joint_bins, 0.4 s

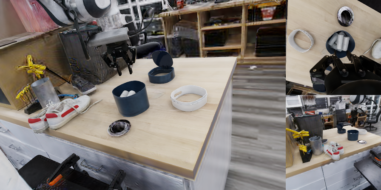R joints 1 7 3 -132 -2 141 -16, 534 45 169, 4 -1 -100, -36 93 -2, 41. Camera -24 -415 431, 72 52 -47, 48 -85 -21

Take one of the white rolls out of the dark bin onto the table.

128 131 128 132 128 127 133 120
